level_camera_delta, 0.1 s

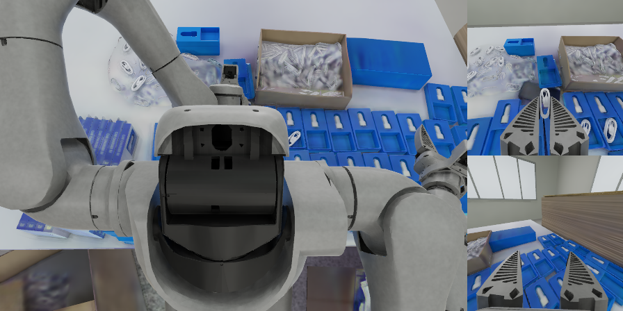R 565 651 367, 54 38 75, 81 0 -58, 119. L 1 727 543, 4 79 61, 100 0 -6, 26. Camera 810, 1 90 44, 100 -1 0

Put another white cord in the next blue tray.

R500500500500500500500 L559504466500517500493
